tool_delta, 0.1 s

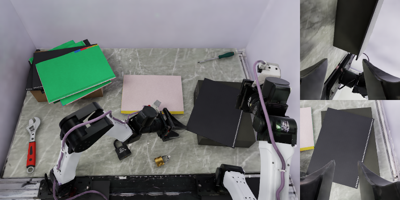R 340 661 421, 12 53 84, 99 1 -14, 40. L 148 904 407, 88 39 28, 35 -92 20, 58. Camera 971, 2 85 52, 100 -2 0

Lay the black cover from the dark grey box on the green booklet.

R500500500500500500501 L520520500472489508494
